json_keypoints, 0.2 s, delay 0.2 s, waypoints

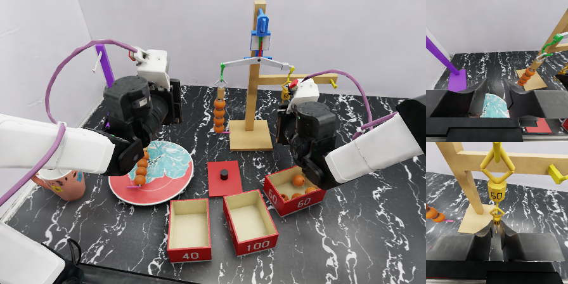R 478 -70 96, 96 24 -15, 24 -97 1, 17. L 413 208 187, 100 -3 -6, -3 -100 0, 41. Camera -106 12 552, 72 13 -68, 16 -99 -2
{"right": {"points": [363.0, -98.0, 113.9, 473.8, -51.7, 96.2, 482.7, -87.4, 96.7]}, "left": {"points": [293.1, 211.3, 194.8, 411.9, 177.5, 187.3, 413.7, 238.4, 187.6]}}

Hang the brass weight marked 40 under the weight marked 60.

{"right": {"points": [363.1, -98.4, 116.5, 477.5, -63.4, 102.0, 481.7, -83.0, 102.0]}, "left": {"points": [293.5, 212.7, 195.3, 412.0, 177.7, 187.5, 414.3, 239.2, 188.1]}}
